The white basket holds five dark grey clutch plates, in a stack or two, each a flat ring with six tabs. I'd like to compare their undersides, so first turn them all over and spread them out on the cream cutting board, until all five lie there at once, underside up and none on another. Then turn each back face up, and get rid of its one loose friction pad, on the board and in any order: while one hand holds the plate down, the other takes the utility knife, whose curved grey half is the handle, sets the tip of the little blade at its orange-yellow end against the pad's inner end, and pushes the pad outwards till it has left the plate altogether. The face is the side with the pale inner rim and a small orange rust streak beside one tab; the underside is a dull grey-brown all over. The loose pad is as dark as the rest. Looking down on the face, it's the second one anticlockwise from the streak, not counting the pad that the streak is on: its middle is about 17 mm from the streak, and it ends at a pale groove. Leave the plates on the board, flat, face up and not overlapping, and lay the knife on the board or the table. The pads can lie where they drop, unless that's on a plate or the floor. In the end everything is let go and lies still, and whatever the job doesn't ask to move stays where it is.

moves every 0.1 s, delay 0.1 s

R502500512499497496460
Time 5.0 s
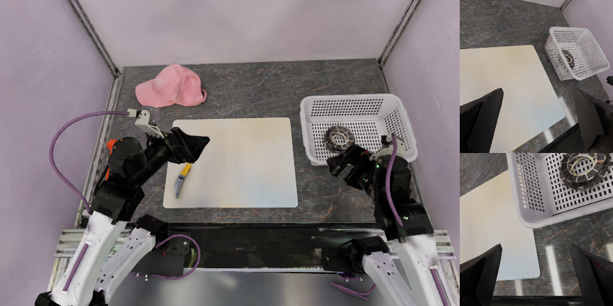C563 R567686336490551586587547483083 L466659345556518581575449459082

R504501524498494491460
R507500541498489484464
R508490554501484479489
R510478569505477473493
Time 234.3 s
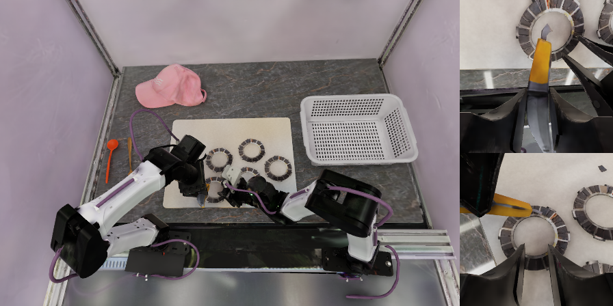C563 R475724332416532543545499589026 L463714325517597519597480512025

R500497501
hold
hold
hold
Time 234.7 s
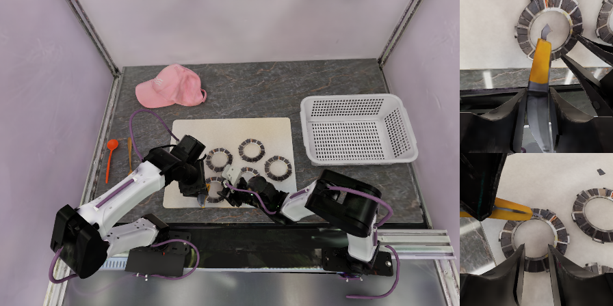C563 R475723332415531543545499589026 L463714324518597519597480512025

R501500500 L499502500
R500501500500501499500 L498503500
R501502499499501498500 L497504501
R501504498 L498504501
R502506496498500497500 L499504502
R503509495497500495500 L499504502
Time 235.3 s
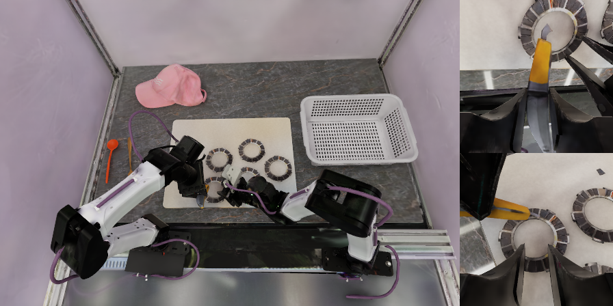C563 R475723332415531544546499589026 L462716324517597518597480512025

R504512495497500494500 L499504503
R505514495496500493500 L499504503
R506514495496500493500 L500503502
R506514495496500493500 L501502502
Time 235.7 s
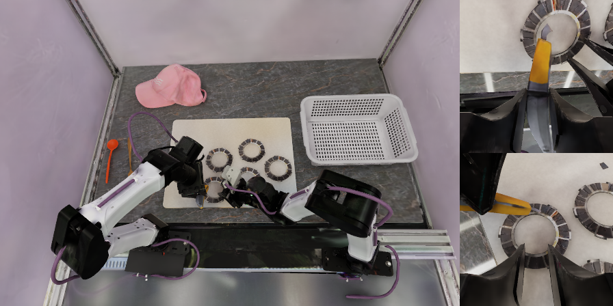C563 R476725331416534543545499589026 L462717325518597518597480512025

R507514494496500493500 L501501502
R507515494496500493500
R507514494496500493500
R507513494496500493500
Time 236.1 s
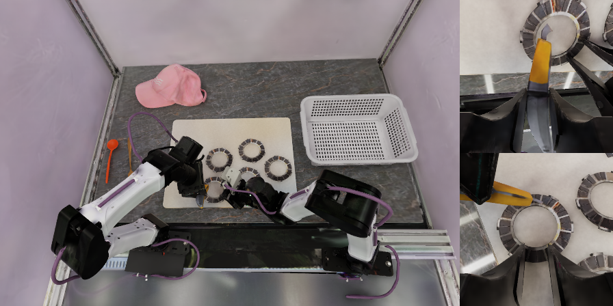C563 R477728330418538542545500589026 L462717325518597519597480512025

R506511495497500494500
R506511495497500494500
R506511495497500494500
R506511495497500494500
R506511495497500494500
R506511495497500494500
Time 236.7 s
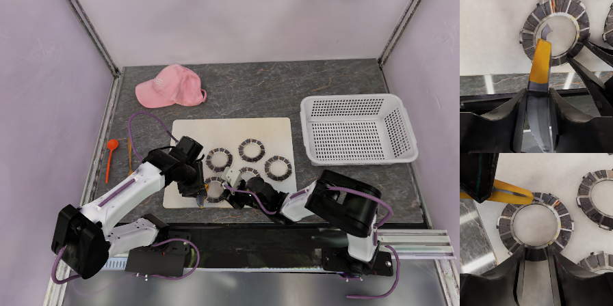C563 R477728330418539542545500589026 L462717325518597519597480512025

R506511495497500495500
R505511496497500495500
R505511496497500496500
R505511496497500496500
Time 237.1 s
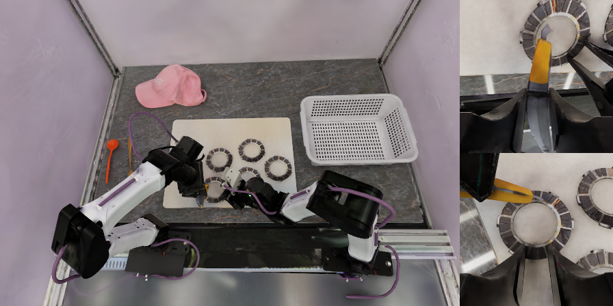C563 R477728330419540542546499589026 L462717325518597519597480512025

R504510497497500496500
R504510497498500496500
R504509497498500497500
R504509497498500497500
